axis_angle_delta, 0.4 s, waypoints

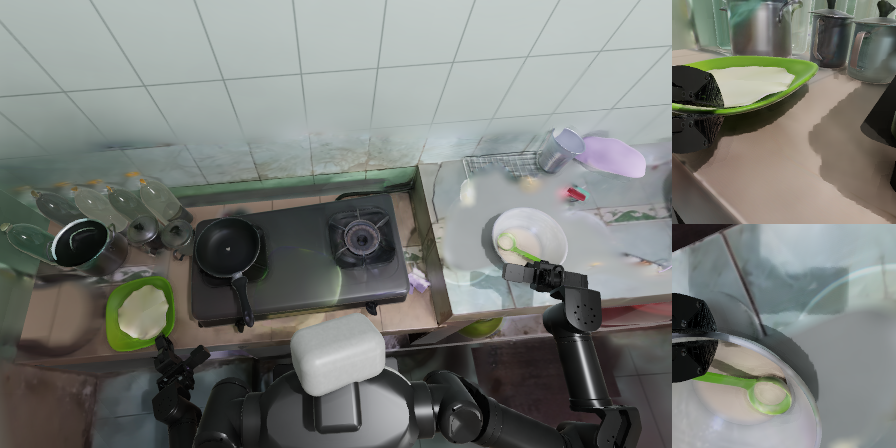R 346 -612 282, 38 -15 -91, 89 -22 41, 3. L 265 610 31, 75 46 -47, -35 -32 -88, 3. Camera 41 -1 1406, 41 -2 -91, -6 -100 0

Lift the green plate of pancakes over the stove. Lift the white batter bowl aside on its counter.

right position: 0.4 -0.1 4.6; rotation: 0.29 -0.85 0.43 0.9; gripper: 0.0
left position: 0.0 0.1 4.5; rotation: 0.71 -0.63 0.32 1.1; gripper: 0.0
